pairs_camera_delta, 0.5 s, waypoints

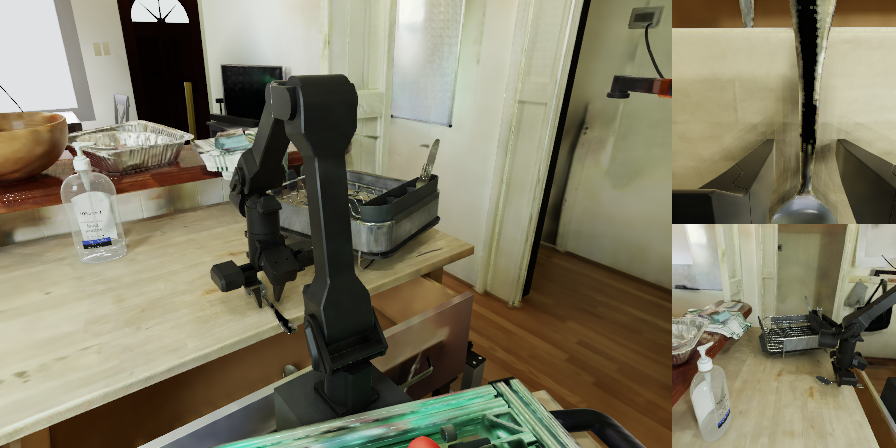R -127 139 788, -1 92 39, -82 22 -53, 32. Camera 451, 0 -92 -39

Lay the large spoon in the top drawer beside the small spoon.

position x=+19 y=-33 z=-42 rotation rx=+6.5 ry=-2.1 rz=+3.6
